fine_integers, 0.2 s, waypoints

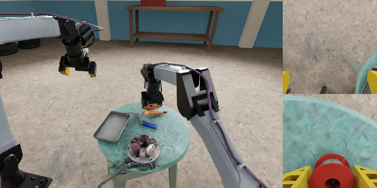R 476 -27 25, 25 10 -96, 36 -93 -1, 45. L 401 291 216, 39 25 -89, 29 -95 -14, 92. Camera -172 -115 513, 83 18 -53, 21 -98 0
47562,-2723,2497,-30077,-5514,-4073,4530,40057,29108,21576,-28470,-3725,-6448,9190

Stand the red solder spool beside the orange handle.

47483,-2688,2383,-30063,-5500,-3972,3482,40047,29087,21603,-28482,-3717,-6438,9300
